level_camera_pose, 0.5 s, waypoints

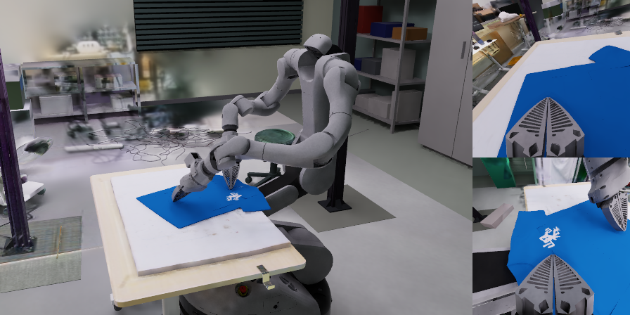R -23 793 1819, 1 77 -64, -100 -4 -7, 0. L -241 789 1694, -58 69 42, 74 24 63, 0. Camera 828, 0 34 94, 100 0 0
R494698705501577436400496493000 L440697673442569542574524563000

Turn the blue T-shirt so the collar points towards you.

R497697699501576436400495493000 L437697679441569542574525563000
